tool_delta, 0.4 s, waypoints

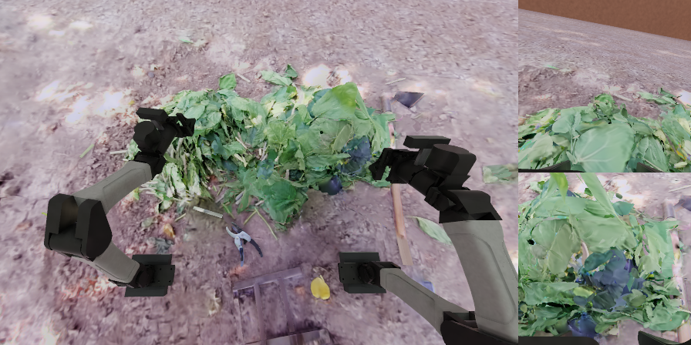R 418 568 211, 0 68 73, 100 0 0, 74. L -281 639 438, 25 16 96, 96 -17 -22, 73. Camera 838, 2 95 32, 100 -2 0

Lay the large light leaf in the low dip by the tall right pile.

R500500500500500500500 L489498501500496499501
